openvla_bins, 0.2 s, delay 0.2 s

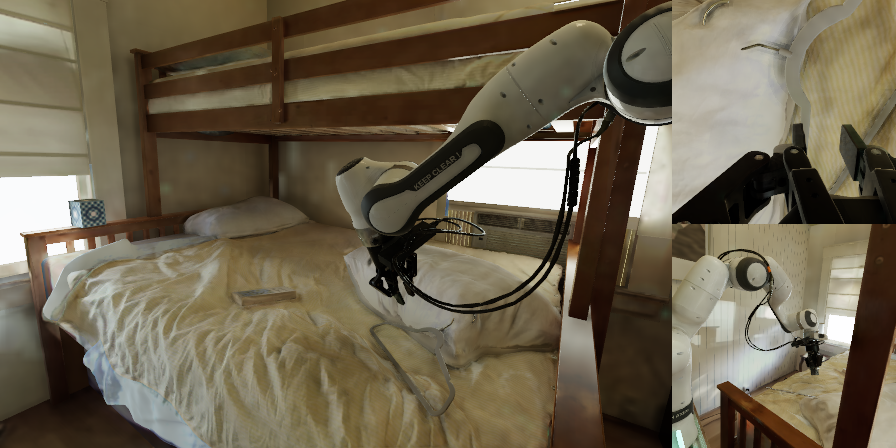R 166 172 813, 40 84 35, -77 52 -37, 30. Camera 594, 3 -98 -20

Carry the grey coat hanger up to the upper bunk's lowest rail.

132 147 147 128 129 128 88
